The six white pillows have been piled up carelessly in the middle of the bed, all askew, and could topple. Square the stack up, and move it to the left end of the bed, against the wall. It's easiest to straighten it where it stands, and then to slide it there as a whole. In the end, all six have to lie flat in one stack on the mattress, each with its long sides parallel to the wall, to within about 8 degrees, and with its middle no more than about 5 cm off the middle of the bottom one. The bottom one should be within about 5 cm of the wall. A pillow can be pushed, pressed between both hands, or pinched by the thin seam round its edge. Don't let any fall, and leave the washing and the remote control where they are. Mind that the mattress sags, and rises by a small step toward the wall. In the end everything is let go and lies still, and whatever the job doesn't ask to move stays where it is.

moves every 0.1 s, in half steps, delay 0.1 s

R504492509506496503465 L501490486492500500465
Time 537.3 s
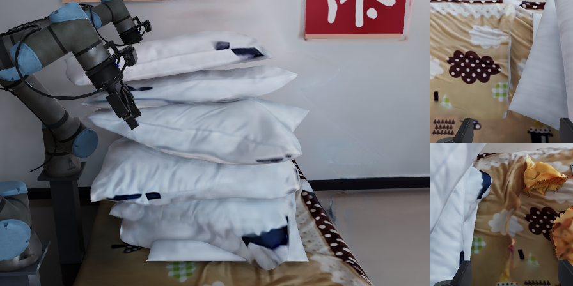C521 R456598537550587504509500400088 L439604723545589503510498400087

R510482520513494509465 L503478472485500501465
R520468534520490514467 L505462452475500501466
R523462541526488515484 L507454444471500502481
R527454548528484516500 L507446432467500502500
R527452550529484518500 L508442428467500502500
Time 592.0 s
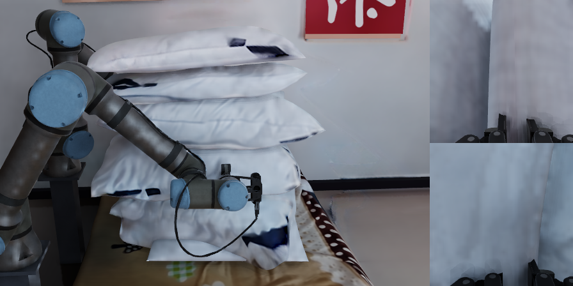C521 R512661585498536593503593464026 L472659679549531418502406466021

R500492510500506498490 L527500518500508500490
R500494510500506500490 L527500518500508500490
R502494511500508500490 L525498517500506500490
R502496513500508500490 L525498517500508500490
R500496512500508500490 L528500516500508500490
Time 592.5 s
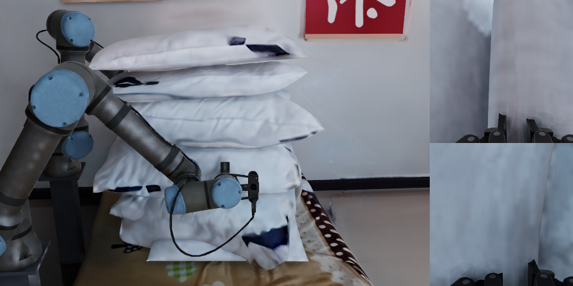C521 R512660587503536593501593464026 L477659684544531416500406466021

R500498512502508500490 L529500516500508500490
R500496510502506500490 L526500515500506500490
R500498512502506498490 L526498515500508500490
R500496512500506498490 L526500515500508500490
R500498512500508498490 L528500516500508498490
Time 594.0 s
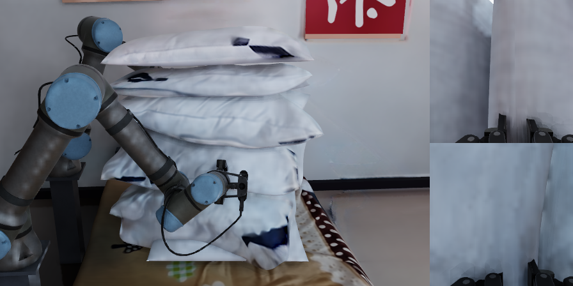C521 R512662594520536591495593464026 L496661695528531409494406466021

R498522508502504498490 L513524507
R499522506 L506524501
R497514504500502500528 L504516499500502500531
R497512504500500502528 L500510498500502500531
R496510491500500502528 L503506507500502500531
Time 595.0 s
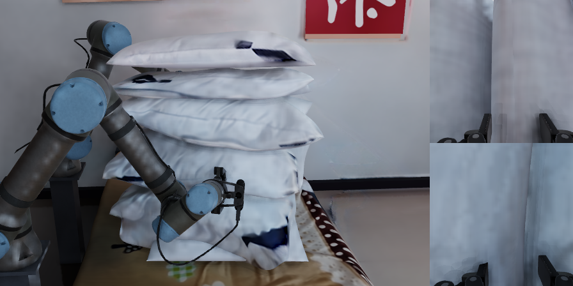C521 R511667589521536591494593465053 L499665700526531409493406467052

R492498468 L504504529
R494498470 L505504525
R494506476 L504510523
R496514479500502498500 L504518521
R496522481 L504522523
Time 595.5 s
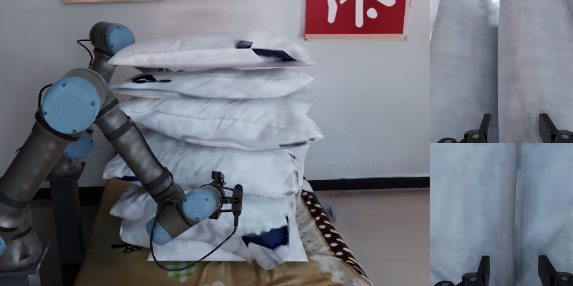C521 R509668583522535591494593465053 L500667706526531409493406467052

R495518485 L503518517
R496522491500504500500 L502518511
R496526497 L501522506498500500500
R498534500500506500500 L500528508
R498530502502504498500 L500526508
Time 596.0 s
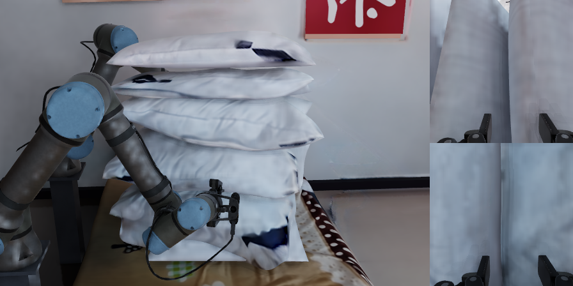C521 R509673581524535590494594465053 L500671708526530408493406467052

R498530502502506498500 L501526506
R498530502502506498500 L499526504498500500500
R497532504500506500500 L499530504
R499530504500506500500 L499526504496502499500
R499530504500506500500 L499526504
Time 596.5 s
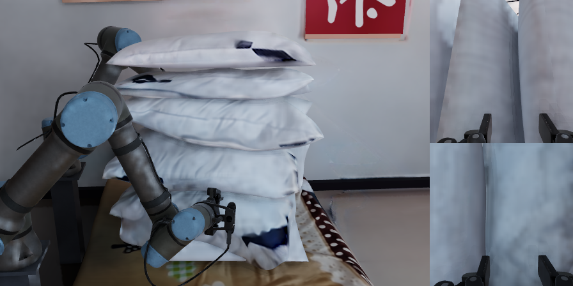C521 R508680581529534590494594466053 L500677709526529408493405468052

R499530504502506498500 L499526504
R497534504502506498500 L500530502498500502500
R499530504500506498500 L500528502
R499530504500506498500 L500528502
R499530506500506498500 L499526504498500500500
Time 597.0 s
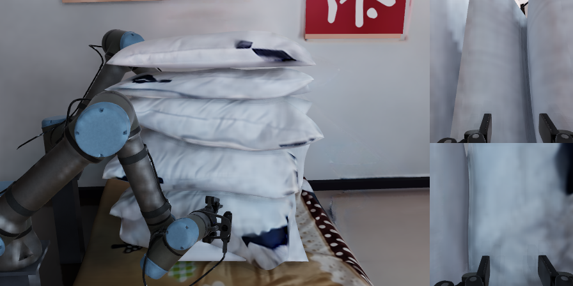C521 R508687582534533588494594467053 L500683710525527407493405470052

R499534506502506500500 L499530504
R499528504500506500500 L498526502
R499530504500506500500 L500526502498500500500
R499530504500506498500 L500526502
R499532506502506498500 L500528502496500499500
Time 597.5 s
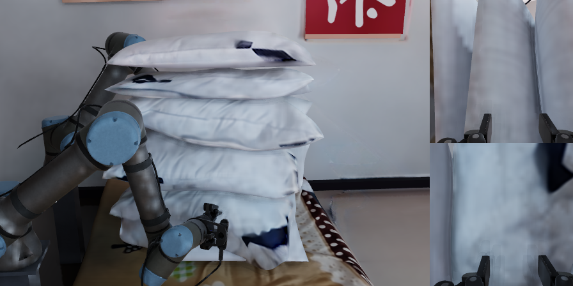C521 R507695583538532587492595468053 L500689710525526407492404471052

R501528504 L500526502
R501526504500504498500 L500524502
R501524504 L501522504
R499522504500504500500 L499518504
R499520504 L500518502
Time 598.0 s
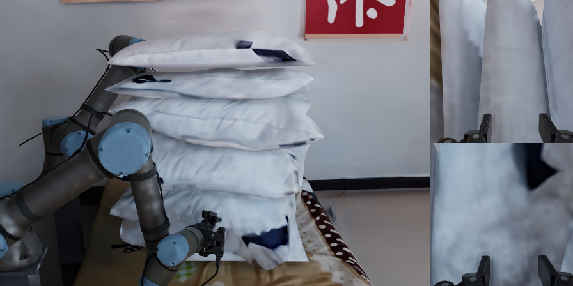C521 R507701584541531586492595469053 L500694710525525406492404472052

R499516504 L500516502498502500500
R501514504500502498500 L500516500
R502510502 L500512502
R502510502 L498510500
R502510502 L498510500
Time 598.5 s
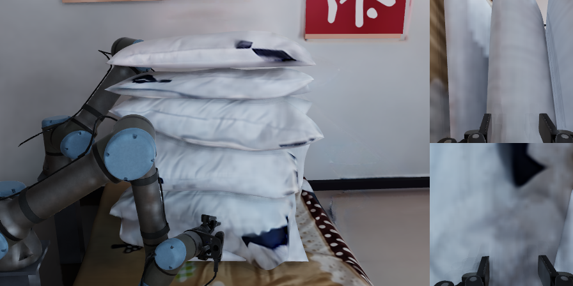C521 R507704584542531585492595469053 L501697711524524406492404473052

R502510502 L498510500
R502510502 L498510500
R500508502 L498510500
R502508502 L498508500
R502506500 L500508500
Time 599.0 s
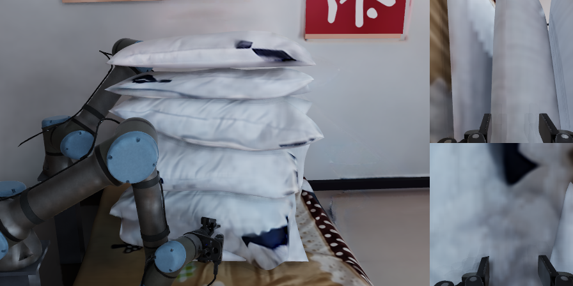C521 R507706585542531585492595469053 L500699711524524406492404473052

R502506500 L500506500
R500504502 L500506500
R502504502 L498506500
R502504502 L498506500
R502506500 L498506500
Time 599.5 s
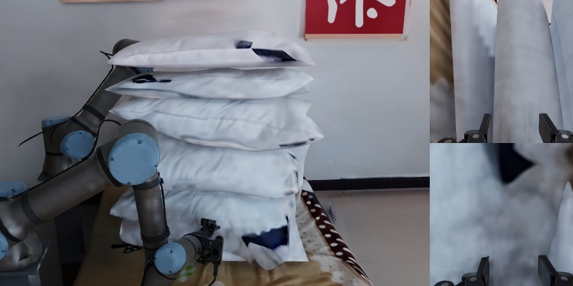C521 R507707585542531585492595469053 L501700711524524406492404473052

R502506500 L498506500
R502506500500502500500 L498506500
R502504502 L500506500
R500504502 L500506500
R500506502 L500506502
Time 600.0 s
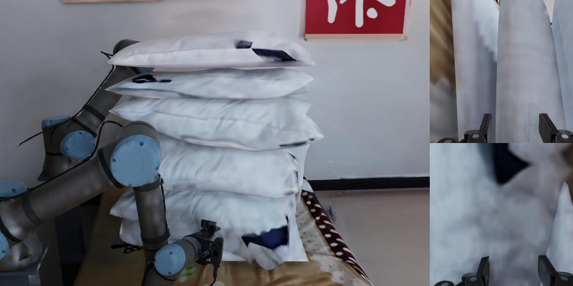C521 R507708585543531585492595470053 L501701711524524406492404473052

R500506500 L498506502
L498504500
hold
hold
hold
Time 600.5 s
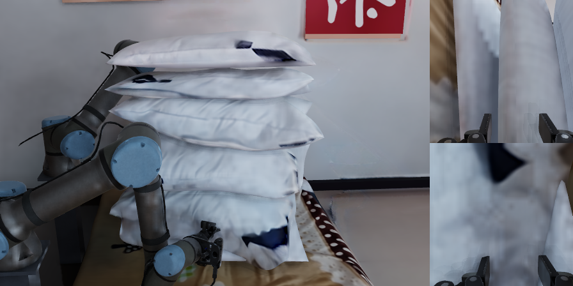C521 R507709585543531585492595470053 L500702711524524406492404473052

R504506511 L496504491
R504512519 L491506482
R506514524502500500500 L492506480
R506510524 L492500478500500502500
R509506526 L494498478
R509504528 L494498476
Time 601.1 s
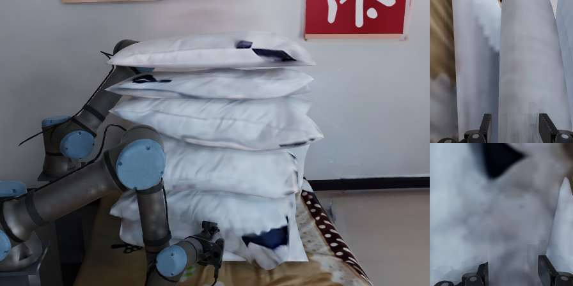C521 R508711590543530585492595470053 L498703707524524406493404474052

R507502526 L496498479
R506500524 L496498481
R506500522 L496498481
R506500520 L497498483
R504500513 L498498487
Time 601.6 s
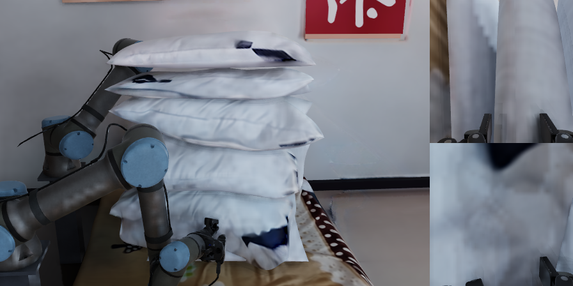C521 R509712595543530585492595470053 L497703702524524406493404474052

R502500511502500500460 L498496491498500500460
R502500509502502500460 L498496491498500500460
R503500507500500500460 L497496493500500500460
R501502504498500502466 L499498496500500498464
R500504502498500502473 L500494498500500500478
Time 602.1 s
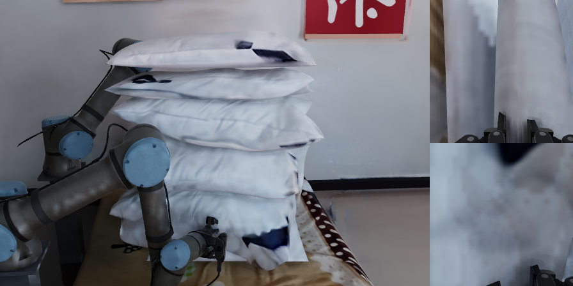C521 R510711596544529585493595471026 L497703701524524406493404474021

R496498497500500502474 L500494498500500500479
R498490498500500502475 L502486498500498500480
R496478497 L502476498500500500480
R500468498 L502464500
R502460500 L504460501
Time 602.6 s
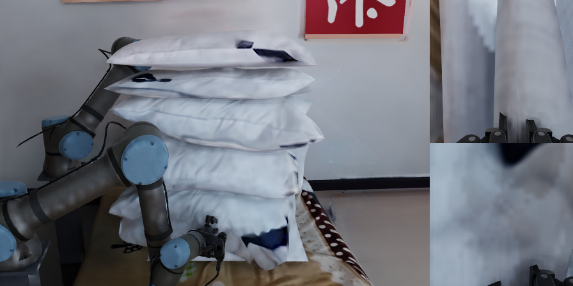C521 R509709596543530585491595471026 L497701701524523406493404474020

R502470500 L502472500
R500482500 L502486500
R500494500 L502494500
R500494500 L502496500
R500494500 L502496500
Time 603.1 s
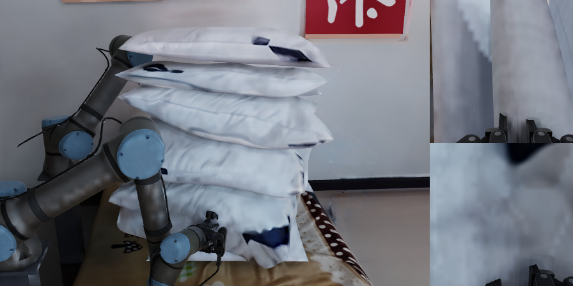C521 R509706596543530585491595471026 L497698701524523406493404474020

R500494500
R500494500
R500496500
hold
hold
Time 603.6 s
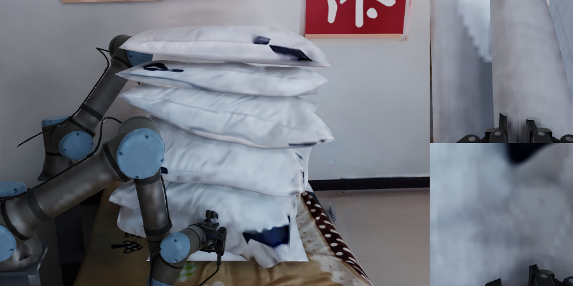C521 R509705596543530585491595471026 L497697701524523406493404474020

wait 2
R512500502500498500490 L502500500500496498490
R524500505500494500490 L502500498500494500490
R534500505500492500490 L502500498500492500490
R532502504500492502490 L500500498500492502490
R528504503500492502490 L500500498500492500490
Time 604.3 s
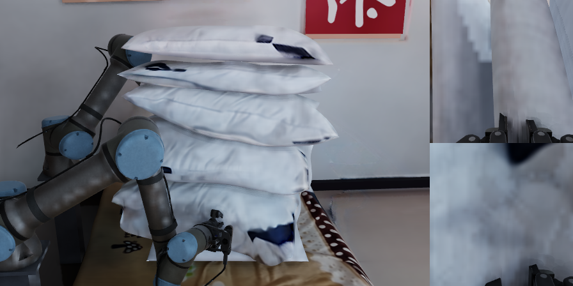C521 R514704596540530587493595471025 L498697701528524407494404474020

R527504505500492502490 L500500498500492500490
R529504506500492500490 L502500498500492500490
R531506506500492500490 L502502498500492500490
R531506506500492500490 L502502498500492502490
R527506505500492500490 L500502498500494500490
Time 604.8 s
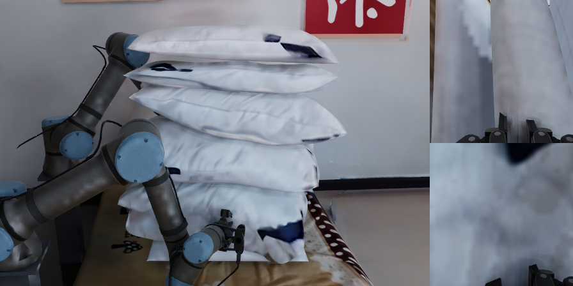C521 R521704597535530589495595470025 L498697700534524409495404473020

R527504505500492502490 L500500498500492502490
R527504505500492502490 L501500496500492500490
R531504506500492502490 L503500496498490500490
R531506506500492500490 L503500496498492500490
R527506505500492500490 L502500498500494500490
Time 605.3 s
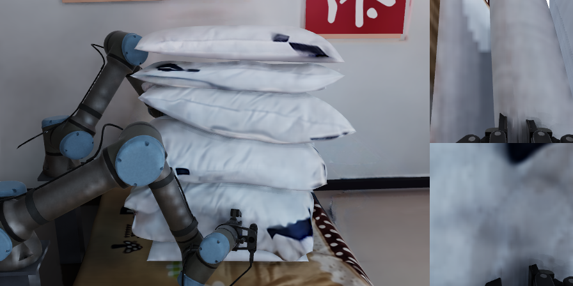C521 R528704598529530591496595470025 L499697700540523411496404473020

R525508507500492500490 L502502498500494502490
R527510505500492502490 L503506496500492500490
R531512506500492502490 L503506494500490500490
R531512506500492502490 L501508494500492500490
R527510507500492500490 L503504496500492500490
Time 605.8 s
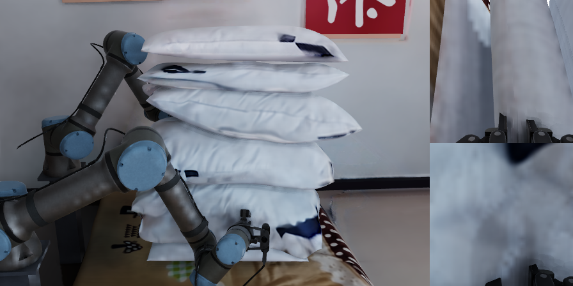C521 R535705599524530592498595469025 L499698699545524414498404473020

R517514505 L502510498
R510518502 L500516498
R502522500 L500518500
R502522500 L500518500
R500522500 L500518500
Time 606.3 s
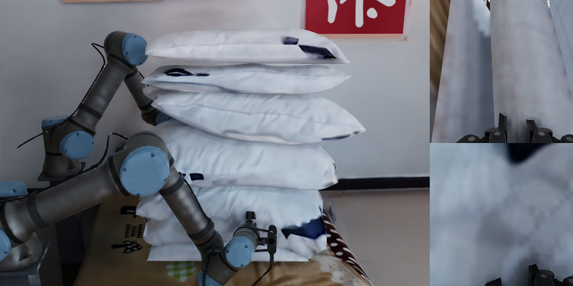C521 R537708600522530593499595470025 L499700699547524415499404473020

R500520502 L500518500
R500516502500500502522 L500516500500500500526
R500514500500500502522 L498512498500500502526
R500512490500500502522 L497502507500500502526
R498512477500500502513 L493494517500500502518
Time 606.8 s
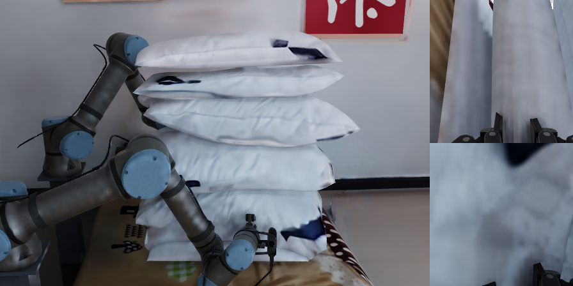C521 R537710600522530593499595470047 L500702699547524415499404473039

R498510467 L491488527500500500507
R497510465 L490488529
R494508466491496496500 L493488527
R492506466483492491500 L491488527
R490506467476486479500 L491486527502498502500
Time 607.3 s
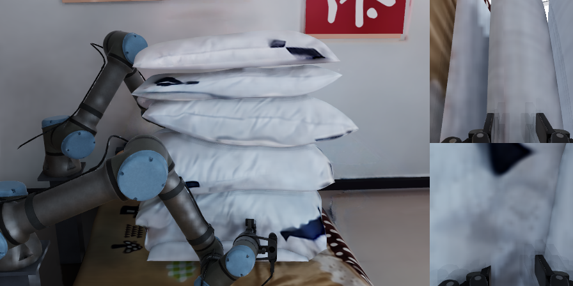C521 R536711592520533592503594465047 L498699705547523415499404473046

R492508466477484471500 L488486528
R490510467476480467500 L489486526501496504500
R488510467476480467500 L487488526501496504500
R486508469476478469500 L485488526501494504500
R486508469478478469500 L483488525
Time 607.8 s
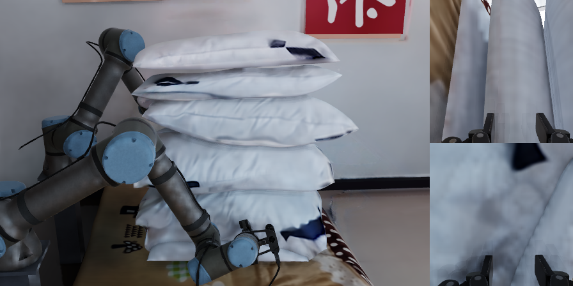C521 R534712585517545588531582452047 L496695710549525417502404472046

R486510469477476471500 L483488523501496504500
R484512468477476471500 L483486523
R484514468477474471500 L481486523501496504500
R481514470477474471500 L479486522
R481518472479474471500 L480488520501496504500
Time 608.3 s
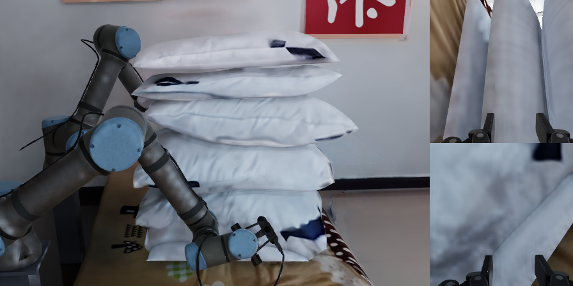C521 R531713579512557582559562448047 L493691716551527418504404471046

R480520476479474471500 L480488520501496504500
R480526480483472472540 L478488520501494504500
R479526482487472473540 L478488520
R478530488490470476540 L478488518502496502500
R480530490490470476526 L478486518501496504500
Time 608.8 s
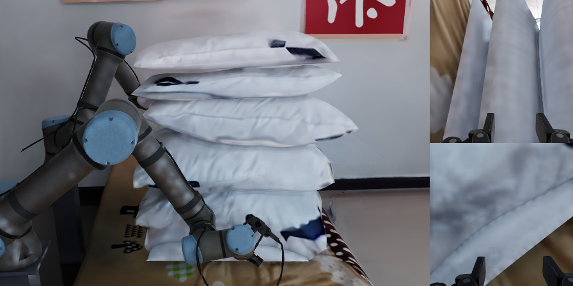C521 R526717575509563577581540457075 L489687720553528420507405471046

R479534494490470476513 L476486520501496504500
R480534498491472474500 L476488518
R486526499493482484500 L484494511502498502500
R486526499494482487500 L486494509
R488526500494482487500 L484494509502496502500
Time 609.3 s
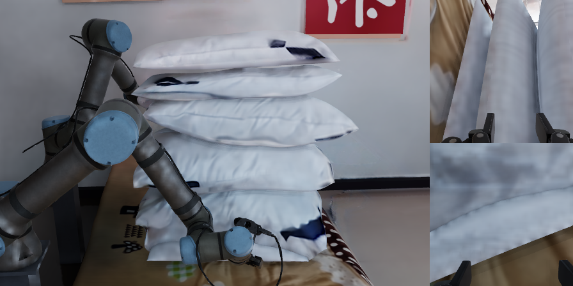C521 R523722574506567574593523472088 L485684723555530422509405470046

R488528500495480485500 L484494511
R488528500494482487500 L484494509500498502500
R488528500496484489500 L486496509499498504500
R488526500494484489500 L484494509
R490526500496486491500 L486496508
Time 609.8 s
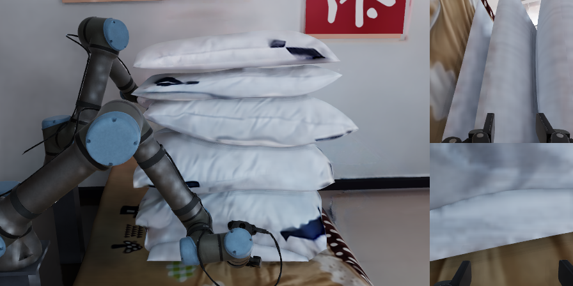C521 R522726574504568573598510485088 L482682725556531423511405470046

R490524500496486491500 L487496506
R494522501498488491500 L489498506502498502500
R494520501497488493500 L489498506
R494520501497490495500 L489498504
R496518501497490495500 L491500504
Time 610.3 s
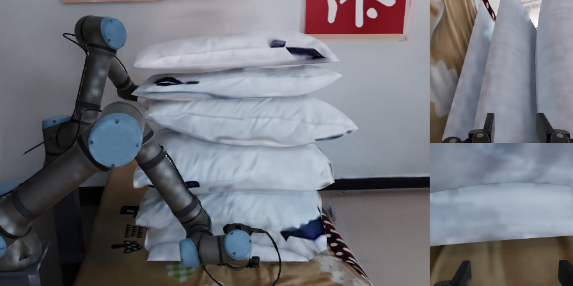C521 R521729574502570572600503495088 L480680727557532424512406469046

R496518501497492495500 L491500502
R496516499499494496500 L493502503
R496514499 L493500503
R496514499 L491500502500498502500
R496516501 L491500502
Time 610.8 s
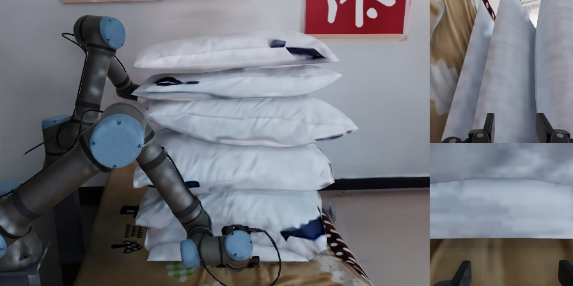C521 R521730575501570571600499499088 L479680727557532424512406469046

R496516501 L491502502
R496514501 L495502503
R496512499 L493500503
R498514500 L493500503
R498514502 L493500503
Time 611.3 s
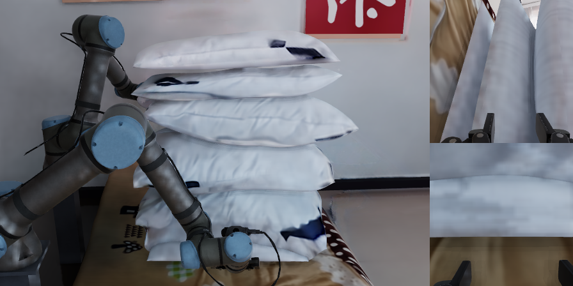C521 R520732575501570571600499499088 L478679728557532425513406469046

R498514502 L493502503
R496514501 L493500503500498502500
R496516499 L493500503
R496514499 L494502501
R498510500 L496502501
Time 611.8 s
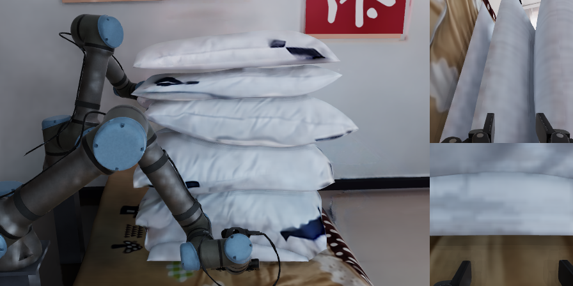C521 R520733575501570571600499499088 L477678728558533425513406469046

R498508500 L496504501
R498508500 L498504502
R496508499 L498504500
R498504500
hold
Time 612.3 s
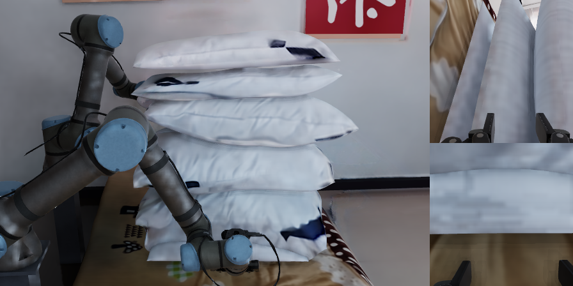C521 R520734575501570571600500499088 L477679728558533425513406469046

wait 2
L489496504502500502500
L480490508501498504500
L471484513503496505500
L480488508
L462474517503494505500
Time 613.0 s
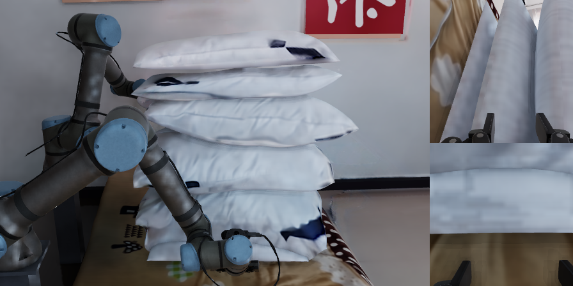C521 R520734575501570571600500499088 L473677730558535426516406469046

L444460526503492505500
L413440538504486509500
L405434538504484509500
L395430539506482509500
L395430539506484509500
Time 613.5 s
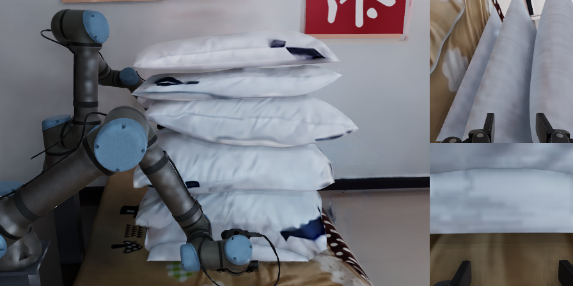C521 R520734575501570571600500499088 L455665737563541433525409468046

L393430538506484509500
L395430537504484509500
L395428537506482509500
L395430537506484509500
L393430536506484511500
